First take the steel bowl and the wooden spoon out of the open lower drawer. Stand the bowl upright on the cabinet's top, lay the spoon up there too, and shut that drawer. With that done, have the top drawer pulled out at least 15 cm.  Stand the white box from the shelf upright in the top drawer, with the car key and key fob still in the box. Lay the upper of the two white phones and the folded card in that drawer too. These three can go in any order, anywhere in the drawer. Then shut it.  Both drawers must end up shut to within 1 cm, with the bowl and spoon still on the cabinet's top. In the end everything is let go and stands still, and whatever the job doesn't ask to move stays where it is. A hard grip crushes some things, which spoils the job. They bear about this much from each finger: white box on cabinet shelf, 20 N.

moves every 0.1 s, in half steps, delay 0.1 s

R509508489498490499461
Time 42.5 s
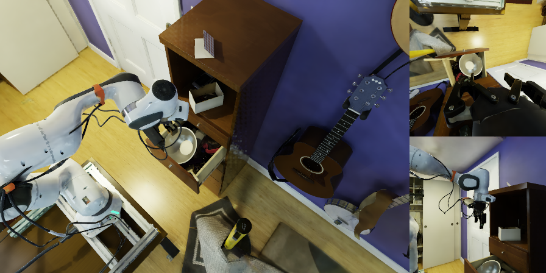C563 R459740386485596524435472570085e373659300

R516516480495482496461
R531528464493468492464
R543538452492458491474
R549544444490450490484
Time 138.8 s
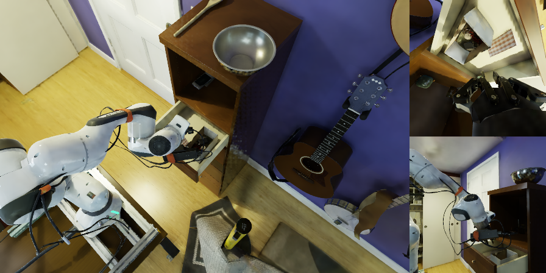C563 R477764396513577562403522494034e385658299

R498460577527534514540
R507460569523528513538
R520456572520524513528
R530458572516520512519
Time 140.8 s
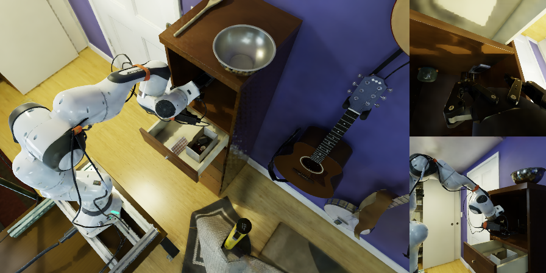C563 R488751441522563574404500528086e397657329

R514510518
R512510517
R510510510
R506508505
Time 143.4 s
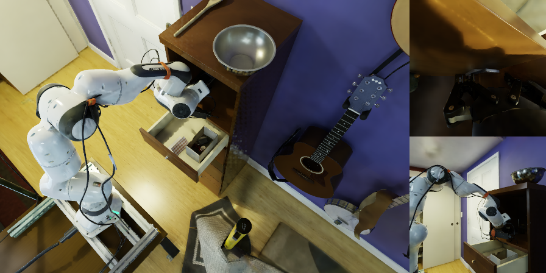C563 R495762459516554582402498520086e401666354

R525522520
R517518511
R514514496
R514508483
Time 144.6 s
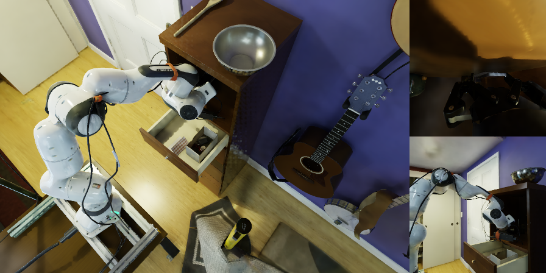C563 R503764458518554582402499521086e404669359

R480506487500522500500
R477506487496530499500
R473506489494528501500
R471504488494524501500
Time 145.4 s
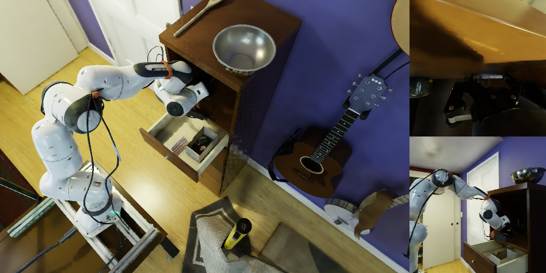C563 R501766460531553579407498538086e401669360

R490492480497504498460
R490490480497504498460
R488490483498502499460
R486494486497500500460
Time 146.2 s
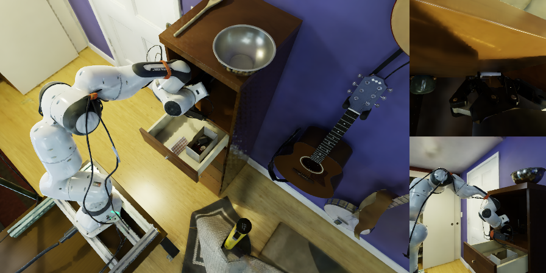C563 R501764458534554577408499540052e400668358

R492502494
R495502496
hold
hold
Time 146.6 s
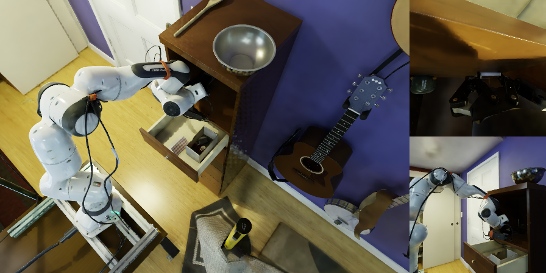C563 R500764457533554577408499540052e400667357

R496494486
R490488477
R486484469
R487482472
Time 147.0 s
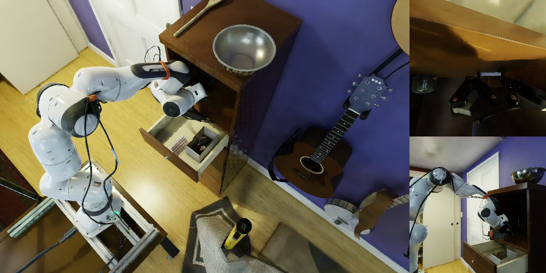C563 R499764455533555577408500539052e400666356

R487478477
R489478481
R490478484
R491480485
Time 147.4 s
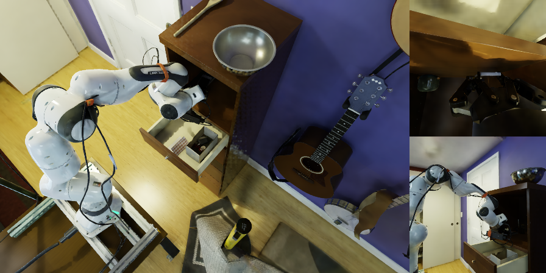C563 R497763451533555577408500539052e400664351

R494480485
R494480485
R497482490
R499484494
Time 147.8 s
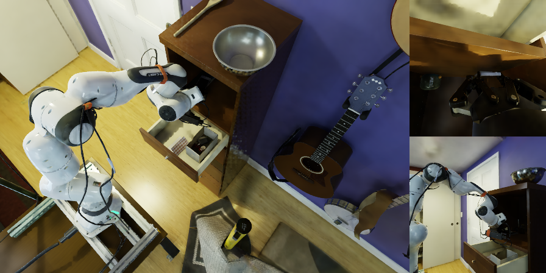C563 R496761449533555577408500539052e399662348

R501488498
R503490502
R503490502
R505490504
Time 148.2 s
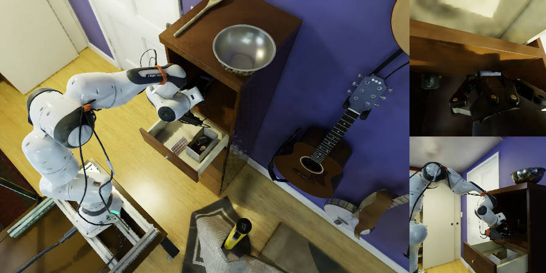C563 R495761448532555577408499539052e399662347

R505490504
R506492502
R507494501
R507496501
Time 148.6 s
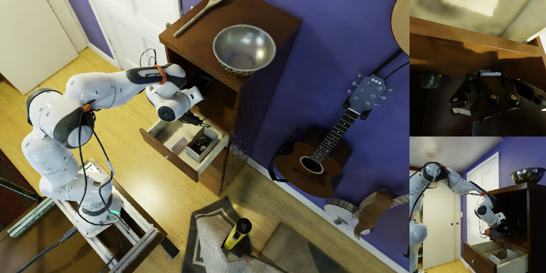C563 R495760448532555577408499539052e399662346

R506498502
R503500502
R502500504
R502500504
R502500504
R503500502
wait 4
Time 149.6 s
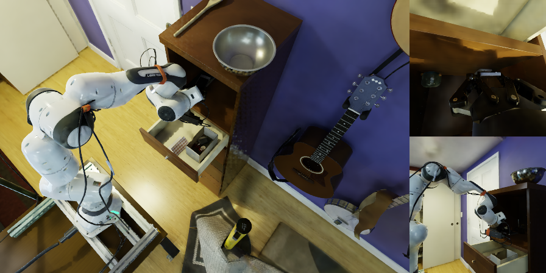C563 R496759448533554577408500539052e399661346

R486500476497498500490
R467498451493496502490
R466498453493496502490
R448492436493494505490
R436486426494492508490
R424486415490490510490
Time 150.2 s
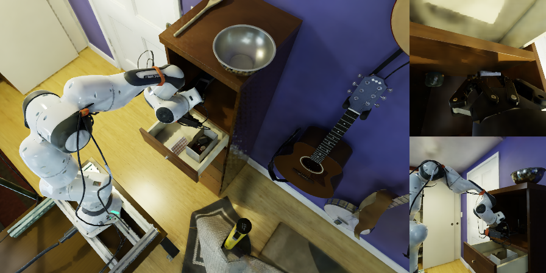C563 R494760443533558575408503538052e398660341

R416484409491490511490
R409482408491490511490
R419484429497490510490
R422484434497492510490
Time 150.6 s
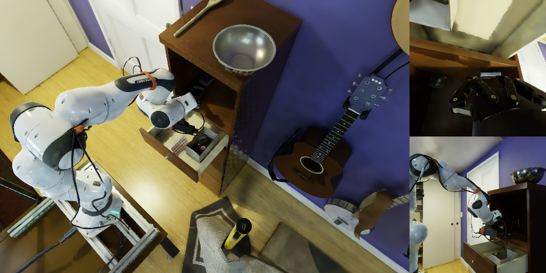C563 R487759431528564572406503534052e397657328

R426486432495492509490
R429488429494492508490
R430486427494492508490
R428486423494494508490
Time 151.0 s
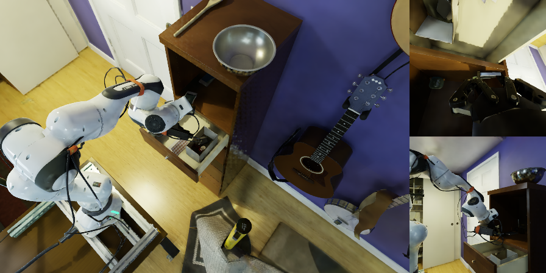C563 R480758423524568570405502530052e395657314

R427486418494494508490
R426496413491502511490
R427506412487508513490
R444526425482522516490
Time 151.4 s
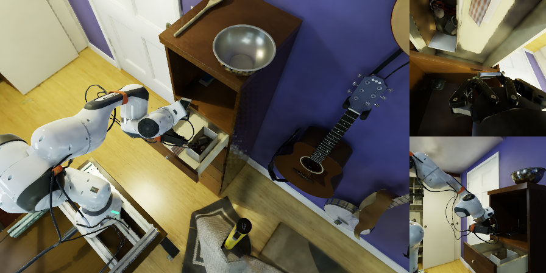C563 R474756413522571566404502529052e388657304

R463542440480534520490
R484558462478544518490
R502570478478548518490
R522578492478550515490
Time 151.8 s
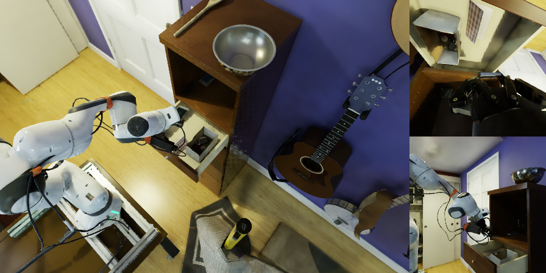C563 R470759406527578557410499544052e378657304

R536586503478550515490
R548588520482542514490
R556586539487532510490
R557580547491524508490
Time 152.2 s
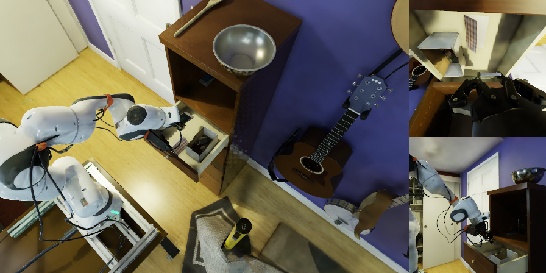C563 R474769406534584542421500562052e379656318

R559578554494516508490
R557574557497512508490
R544558545499508507490
R526554528502506507490
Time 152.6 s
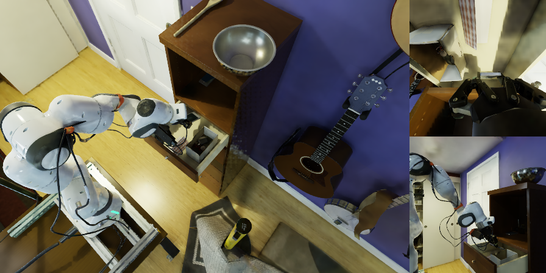C563 R482777413535586537426502567052e391657330

R512552514501504506490
R502552507
R498554503
R500542500499504504490
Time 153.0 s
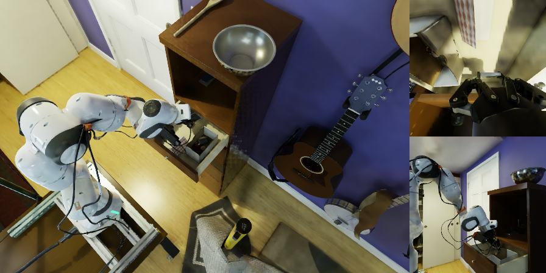C563 R484784416535586537426501567052e399658334

R500542497501504506490
R497538500501504506490
R496536502
R494532501
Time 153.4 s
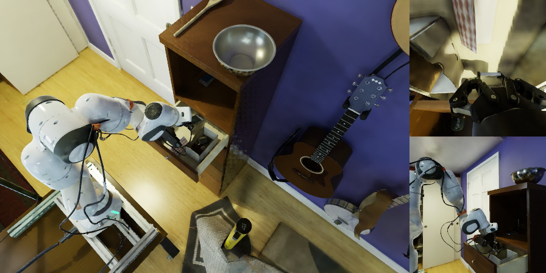C563 R485788416535586537426501567052e403660336

R493536499
R492538497499502504490
R491542498498502506490
R490544497498502506490
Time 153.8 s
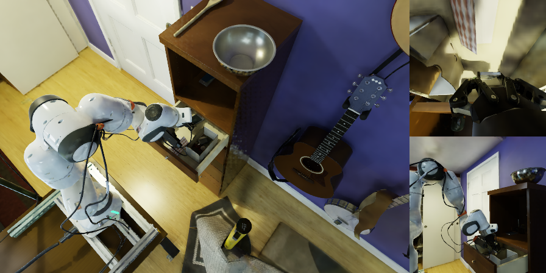C563 R485789417536585538426501568052e405660337

R488542496497502508490
R488540496497502508490
R487536494497502508490
R487534494497502508490
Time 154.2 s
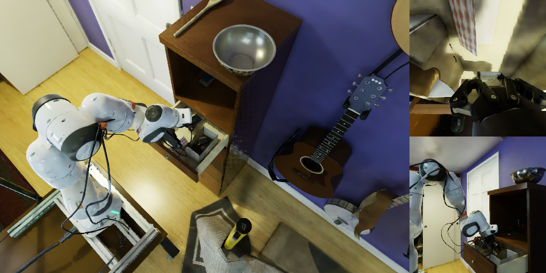C563 R486790417536585538427501568052e406661338

R487532494497502508490
R487532494497502508515
R488528496497502508515
R490524497498502506515
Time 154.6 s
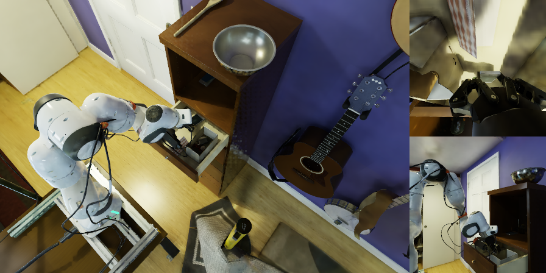C563 R485792416536586537427501568055e407661339

R493512499499502504510
R502494501
R506486502
R504486501
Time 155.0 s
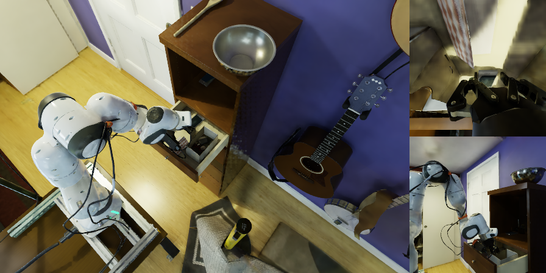C563 R483796416534587536427499569067e409662340

R503486500
R501488498
R500490497
R499492494
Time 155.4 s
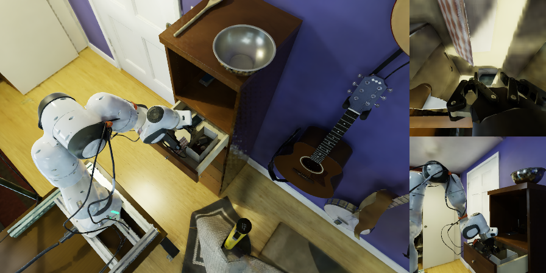C563 R484796417534587537427499569067e409662340

R499492494
R498496493
R497498495
R495500496
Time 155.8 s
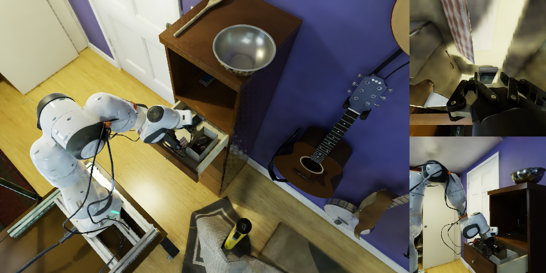C563 R485795416534587537427499569067e408662340

R495502496
R495502496
R495502496
R496502499
